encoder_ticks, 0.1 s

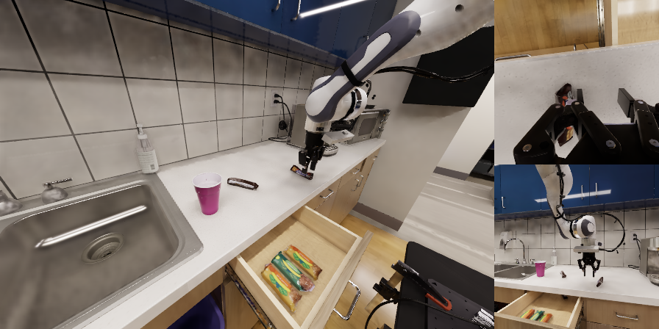R joints -17 21 -4 -115 1 136 -15, 561 -222 260, -1 -2 -100, 16 99 -2, 50. Camera 313 381 553, 65 -63 -42, -68 -73 3
1853,2291,1998,739,2056,3600,1879,50

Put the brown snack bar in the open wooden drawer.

1827,2382,2002,865,2078,3564,1851,50
